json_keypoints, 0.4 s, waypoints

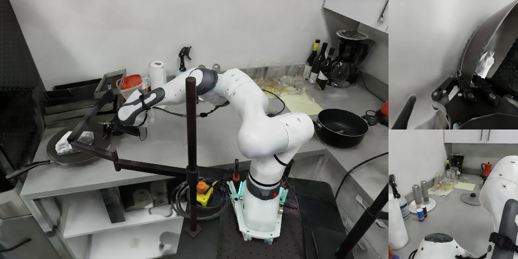R 318 768 26, -18 64 -75, -47 61 64, 28. Camera -639 157 906, 77 12 -62, 15 -99 0
{"arm": {"points": [340.5, 691.2, 116.0, 329.6, 753.0, 10.9, 306.9, 782.5, 41.7]}}

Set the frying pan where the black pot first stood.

{"arm": {"points": [345.8, 696.5, 110.7, 334.5, 760.5, 8.0, 316.1, 784.7, 32.5]}}
